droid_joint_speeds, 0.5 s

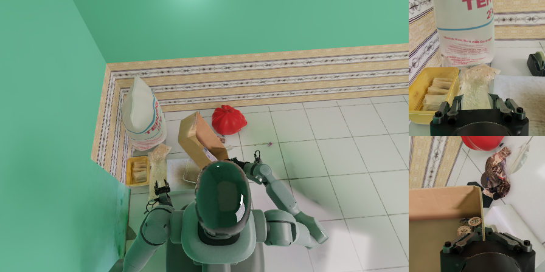R joints -58 48 4 113 128 -19 41, 434 -61 303, 47 61 -63, -39 -50 -77, 4. L joints 104 -60 -20 -115 -32 2 -41, 313 350 221, 78 33 -53, 34 -94 -9, 44. Camera -90 34 1624, 46 3 -89, 4 -100 -1

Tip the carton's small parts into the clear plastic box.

[0.02, 0.26, -0.12, 0.03, 0.09, 0.24, 0.21, 1.00, 0.00, 0.00, 0.00, 0.00, 0.00, 0.00, 0.00, 0.53]
